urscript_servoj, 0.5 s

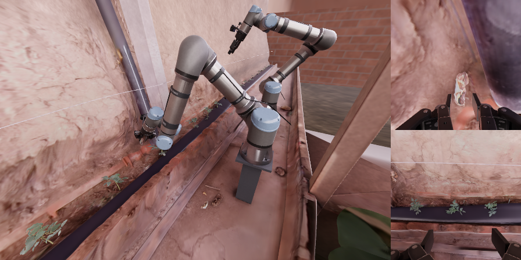R joints -72 -53 -112 -78 81 16, 371 -371 620, 47 -1 -88, -1 -100 1, 88. L joints -65 -137 -113 12 70 62, 698 381 130, 60 -11 -80, -58 -75 -33, 36. Camera 6 959 690, 39 -77 -50, -89 -46 0
servoj([-1.2639, -0.9293, -1.9522, -1.3619, 1.4206, 0.2708]) # right
rq_move(0) # right
servoj([-1.1282, -2.3942, -1.9681, 0.2050, 1.2163, 1.0869]) # left
rq_move(151) # left

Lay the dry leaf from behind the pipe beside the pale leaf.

servoj([-1.1418, -2.4165, -1.9256, 0.1645, 1.2338, 1.0810]) # left
rq_move(152) # left
